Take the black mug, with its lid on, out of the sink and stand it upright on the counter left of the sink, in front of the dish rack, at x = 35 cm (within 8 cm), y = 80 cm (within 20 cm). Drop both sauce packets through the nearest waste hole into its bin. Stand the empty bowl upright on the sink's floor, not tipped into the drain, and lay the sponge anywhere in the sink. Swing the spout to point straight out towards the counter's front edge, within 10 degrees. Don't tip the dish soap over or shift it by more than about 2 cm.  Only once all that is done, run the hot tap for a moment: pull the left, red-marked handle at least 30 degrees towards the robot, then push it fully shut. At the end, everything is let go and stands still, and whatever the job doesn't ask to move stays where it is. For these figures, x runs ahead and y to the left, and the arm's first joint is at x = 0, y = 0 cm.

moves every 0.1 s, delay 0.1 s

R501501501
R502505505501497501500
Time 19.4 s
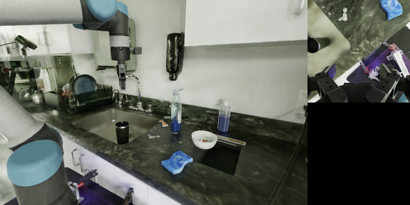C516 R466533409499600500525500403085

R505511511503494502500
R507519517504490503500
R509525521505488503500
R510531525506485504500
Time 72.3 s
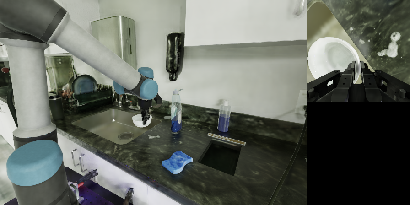C516 R477597457491597522536524410009

R404579535500475501491
R413567521500478501491
R430551509500483501491
R455532503500489500491
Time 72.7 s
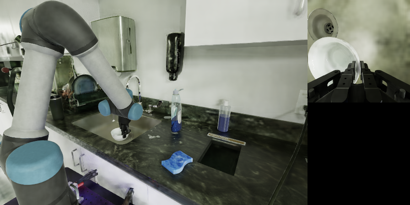C516 R445623467485597519560524424009

R480515500500495500491
R495504500
hold
hold
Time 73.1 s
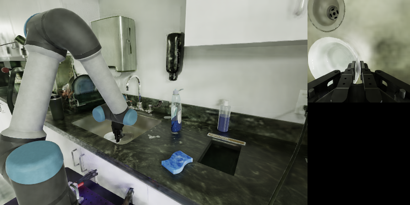C516 R440626467484597519563524427009

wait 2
R500505500
R500509500
R500512500
R500511500
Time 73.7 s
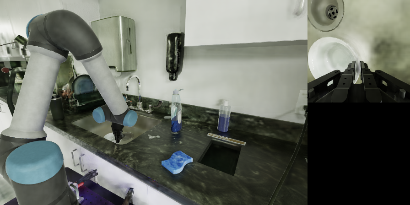C516 R440628467484597519564524427009

R500507500
R500504500
R500501500500500500525
R500501500500500500525
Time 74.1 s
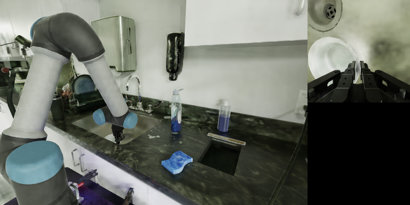C516 R440630467484597519564524427009

R500500500500501500525
R500500500500501500514
R504484496
R507468492
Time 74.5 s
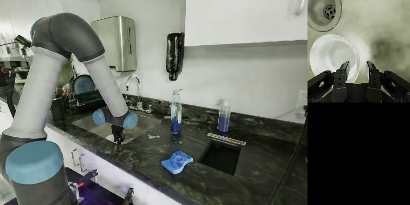C516 R440629466484597518563524426034

R516455483499499499500
R522456476499498499500
R528458469498497498540
R530461467498497498540
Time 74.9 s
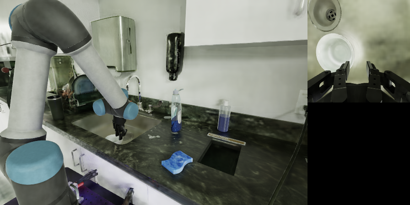C516 R447614459485597517565523428035

R531463466498497498540
R532463466499498498537
R529466469499498498523
R526468472499498498510
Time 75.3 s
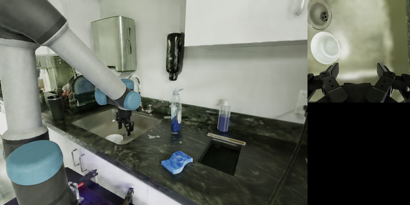C516 R458601447486598514568520429085

R515481483
R508491493
R502499500
hold
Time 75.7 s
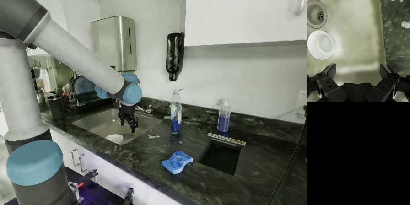C516 R461596442487598514569519430085

R501498500
R501498500
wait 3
R505499498
R517498493500499498500
R533497484499498497500
R549496473499496495500
R560495463499495495500
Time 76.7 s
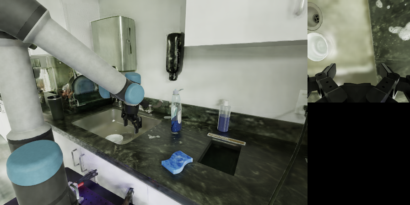C516 R471595437490599512571516432085

R567494452498494494500
R570493443497494495500
R569492434496494495500
R564491428496494496500
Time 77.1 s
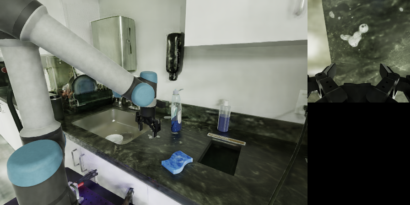C516 R496593417496600509577509437085

R556491425495494496500
R548492426495494497500
R539492431496494498500
R529493440497495499500
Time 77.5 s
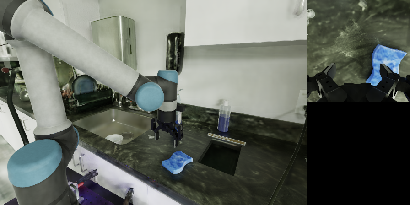C516 R515590390499600503582502442085

R519494454497496499500
R511497471498498499500
R505498488
R502499497
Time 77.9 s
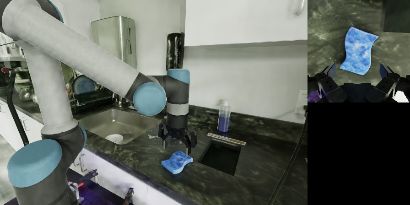C516 R520589378500600500583500445085

hold
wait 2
R500504502
R501509504
R501513505500499501500
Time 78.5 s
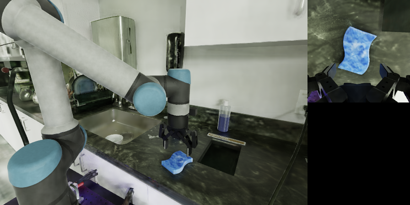C516 R520589378501600500583499445085

R501514506
R500514505
R500514506500499500500
R500515505
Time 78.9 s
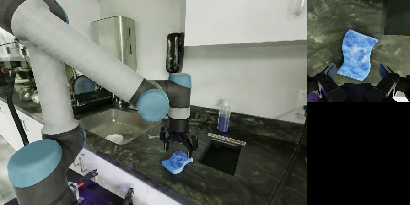C516 R521594380500600500584500446085

R500515505
R500515504
R499515504
R499516504
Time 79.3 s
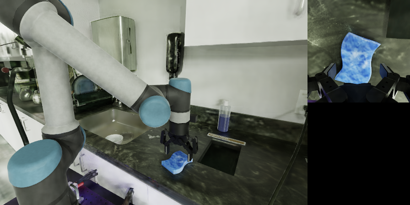C516 R522598381501600500584499446085

R499516503
R498512502
R498507502
R497503502500499501460
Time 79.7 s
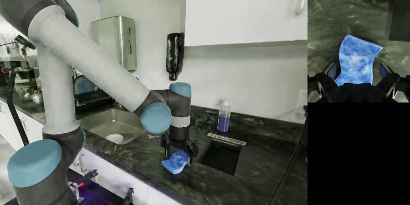C516 R522601382501600500584500446085

R498503501500499501460
R498503501500500501460
R499502501500500500460
R499502501500500500460
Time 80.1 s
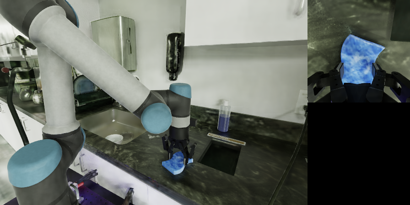C516 R522602382500600500584500446051

R499501501500499500460
R493486510500500501460
R487470518
R479461533
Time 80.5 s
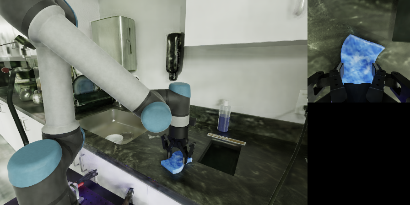C516 R520598385499600500584501446051

R475463541
R472465548
R472464548
R472464548
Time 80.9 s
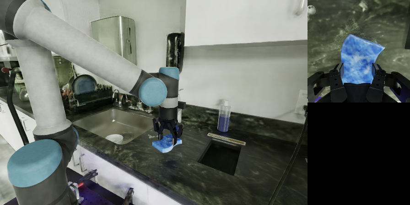C516 R510585401499600500585501447051

R472464548
R474467544
R476470540
R487481523
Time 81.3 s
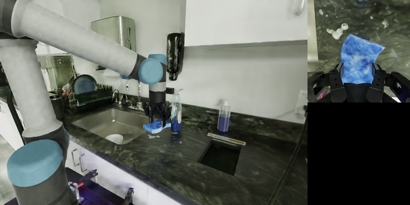C516 R500574417499600500585501447051

R495490510
R501497500
R501497501
R501497501
hold
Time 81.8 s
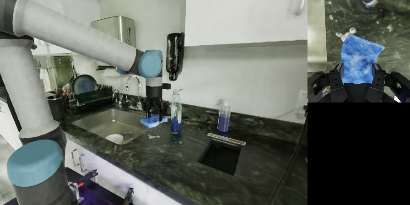C516 R499572419499600500585501447051

hold
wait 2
R499501506
R497506522
R493514546
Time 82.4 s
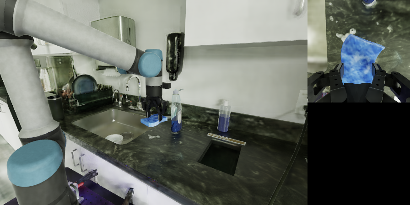C516 R499572422500600500584500446051

R485523571
R472533592
R455543607
R435554615
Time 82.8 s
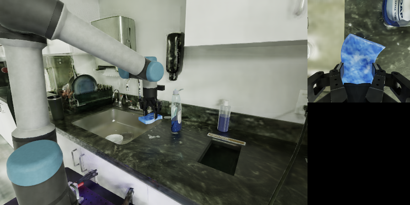C516 R490582452500600500584500446051

R414564616
R438544573
R427548566
R409557566
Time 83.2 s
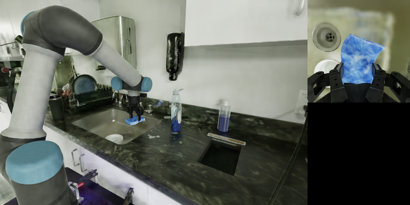C516 R466599484500600500584500446051

R419551557
R418550543
R412552537
R387566540
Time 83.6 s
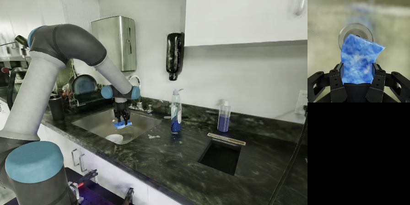C516 R431619505500600500584501446051

R412553523
R444535511
R476517503
R494506500
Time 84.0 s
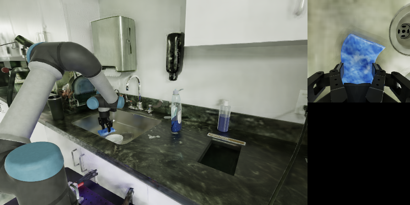C516 R407633512500600500584500446051

R499503499
R499503499
R500503499
R500503499
R500502499
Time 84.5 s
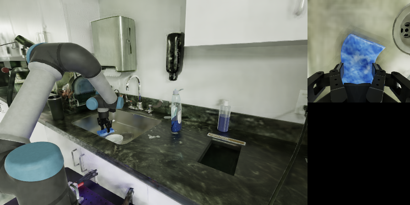C516 R407633512500600500584500446051

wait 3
R500505500
R500508500
R500511500
R500510500
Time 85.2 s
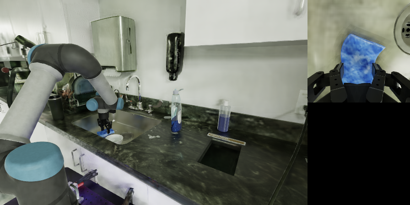C516 R407636511499600500584500447051

R500508500
R500504499
R500501499500500500534
R500500500500500500534
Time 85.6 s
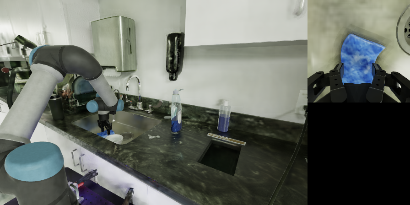C516 R407638511500600500584500447051

R500500500500500499534
R501500500500500499526
R502485500500500499513
R503470500
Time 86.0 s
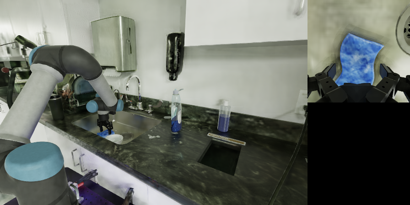C516 R407637511500600500585500447085

R517460497506499497500
R531461496511499495500
R543465494514499493470
R545467494514499492470
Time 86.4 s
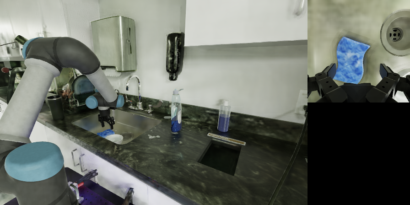C516 R416624510505599510585501447083

R542472493513499492472
R538474494512499493488
R523483497507500496500
R511491499503500498500
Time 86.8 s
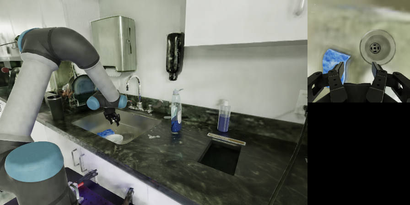C516 R429616507513596524586501449055

R502496501
R501497501
R501497501
R501496501
R501497501
R501498501
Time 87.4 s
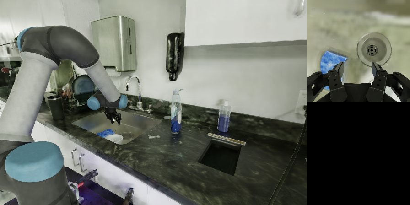C516 R429615507513596524586501448055

hold
hold
R503496509503499499500
R511486532509498495500
R521472562518497491500
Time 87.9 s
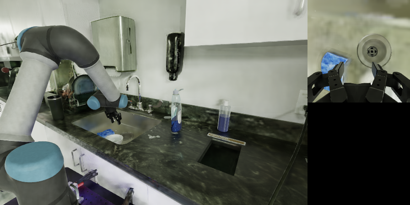C516 R430613511515595528586501449055

R530458584525497486500
R532447591529496484500
R531442586530497483500
R526443573528498484500
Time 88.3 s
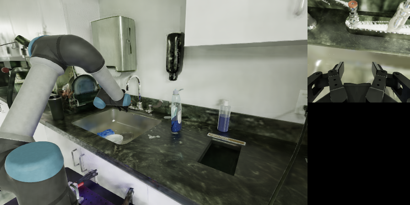C516 R442594542530575559589501454055

R519453554523500487500
R511470532514500491500
R503490513506500496500
R499501503
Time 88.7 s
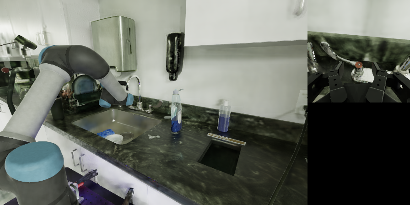C516 R448580557539556574589500454055

R497505501
R498505500
R498505500
R499503500
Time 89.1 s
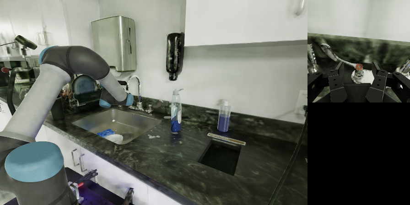C516 R448580557539556574589500454055

R499502500
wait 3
R502501504
R504500508
R506500511
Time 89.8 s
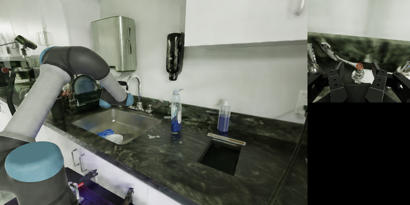C516 R448581558538556574589500454055

R507499511
R508499512
R508499512
R509499512
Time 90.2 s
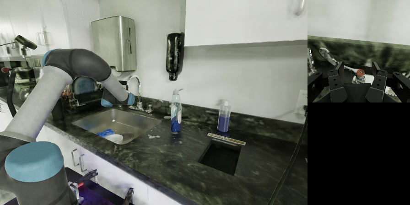C516 R450581562538556574589500454055

R509499511
R509498511
R508499510
R507499509
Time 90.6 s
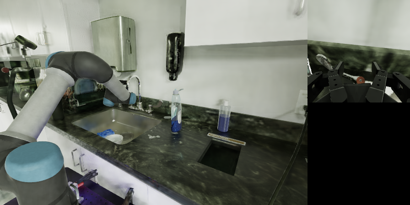C516 R452581566538556574589500454055

R506499507
R506501506
R506503505
R505506503
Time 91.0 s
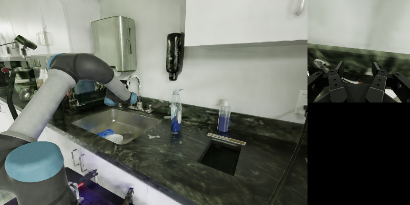C516 R453581569538556574589500454055

R504508501
R503509500
R503510500
R501509498
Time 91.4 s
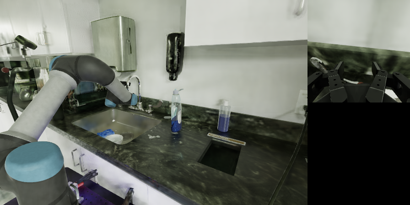C516 R453584569538556574589500454055

R500508496500499500500
R497505493500498500500
R495502491500497500500
R494500490499496500500
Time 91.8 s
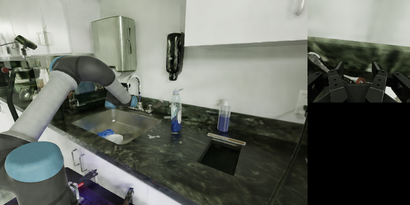C516 R452586567537556575590500456055

R495500489499495500500
R496500489499495500500
R497500488500495500500
R499500492
